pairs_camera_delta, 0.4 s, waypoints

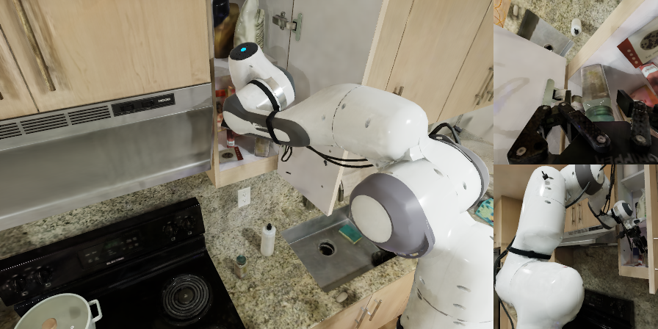R 51 -93 994, 18 48 86, -90 -28 34, 70. Camera 1282, 1 -79 -61

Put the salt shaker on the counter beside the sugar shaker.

position x=-4 y=-5 z=+27 rotation rx=+0.8 ry=+0.3 rz=+1.5 grip=+1
